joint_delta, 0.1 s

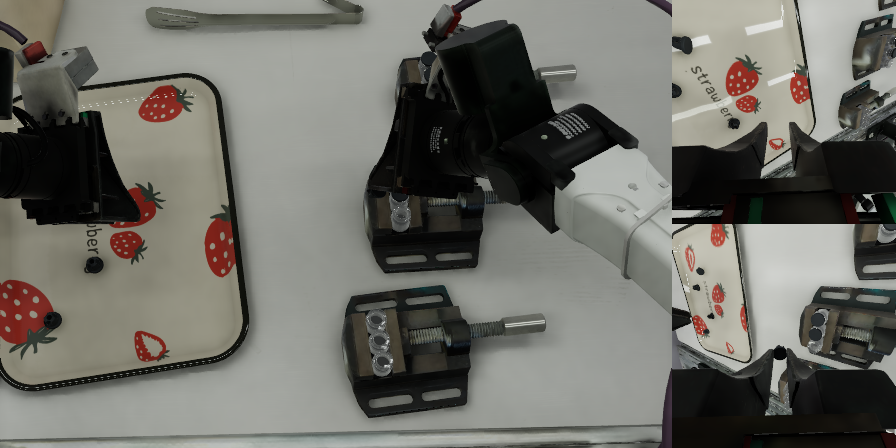R joints 29 93 69 -27 -13 33, 331 -59 134, 42 48 -77, 13 -87 -48, 16. L joints -3 87 61 -40 26 -7, 308 212 104, 32 -46 -83, -10 -89 45, 24. Camera -5 5 857, 37 -2 -93, -1 -100 2

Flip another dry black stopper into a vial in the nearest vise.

R538529554405626447484 L487481469493378552501
